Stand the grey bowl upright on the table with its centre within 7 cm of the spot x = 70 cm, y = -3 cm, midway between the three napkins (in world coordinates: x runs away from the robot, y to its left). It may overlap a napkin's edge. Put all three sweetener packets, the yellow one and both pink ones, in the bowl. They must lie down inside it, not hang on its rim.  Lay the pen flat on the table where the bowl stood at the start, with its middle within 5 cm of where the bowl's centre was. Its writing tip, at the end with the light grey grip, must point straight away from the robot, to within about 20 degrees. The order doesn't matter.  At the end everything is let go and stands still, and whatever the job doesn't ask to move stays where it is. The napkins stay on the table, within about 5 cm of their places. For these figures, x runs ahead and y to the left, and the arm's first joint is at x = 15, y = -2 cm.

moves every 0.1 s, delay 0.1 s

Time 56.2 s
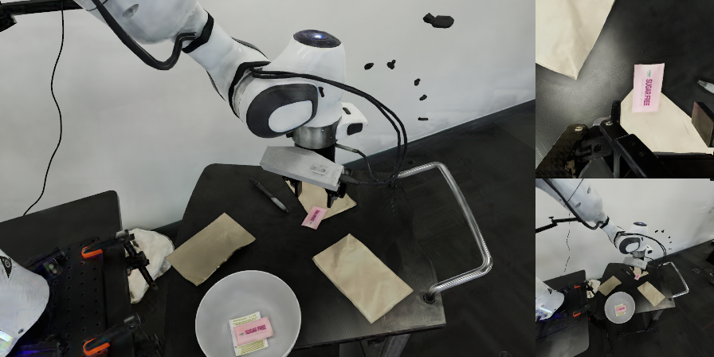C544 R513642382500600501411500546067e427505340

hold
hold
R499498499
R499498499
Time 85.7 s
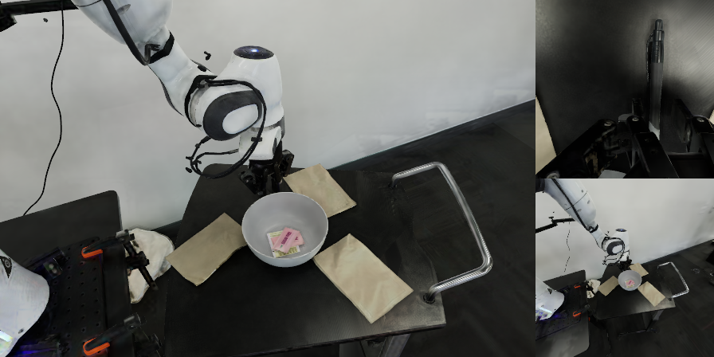C544 R488655401500600500581500558023e422505355

R501503501500500500478
R501503501500500500488
R501503501500500500493
R501503501500500500493
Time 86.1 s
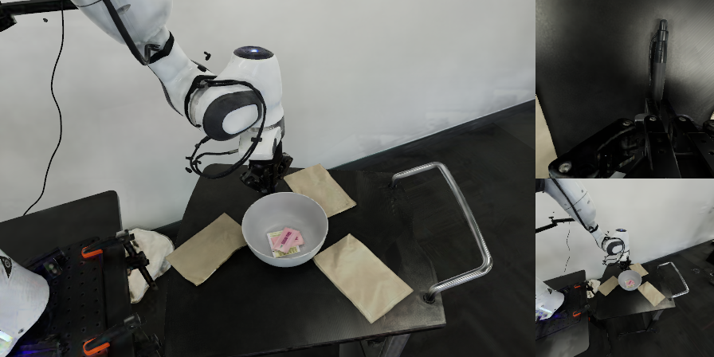C544 R488655401500600500581500558008e422505355

R501503501500500500493
R501503501
R501503501
R501503501
R501502501
R501502501
R501502501
R501502501
R501502501
R501502501
R501502501
R501497506
R502492511
R502478524
R502463535
R500447529499500501493
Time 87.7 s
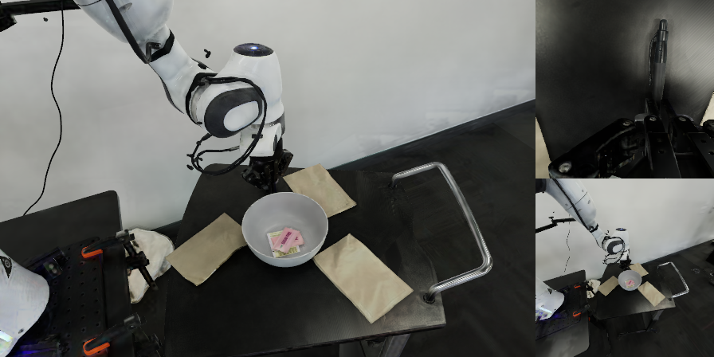C544 R489653406501600501581498559008e421505356

R498435518499499501493
R494433485499493502493
R490436458499488502493
R486448435499479503493
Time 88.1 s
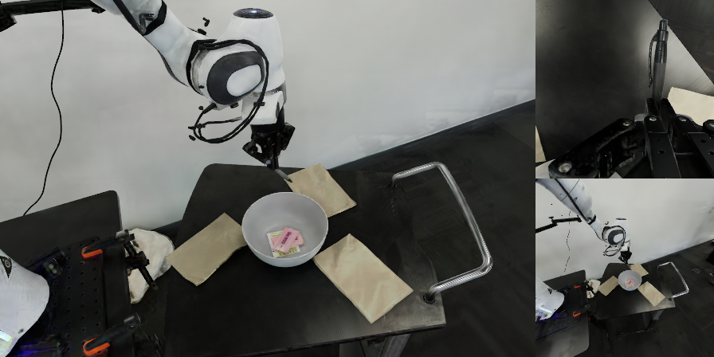C544 R491641411502600500578498562008e417501355

R481459423499473503493
R478470420500468503493
R475476423500465503493
R475481428501463503493
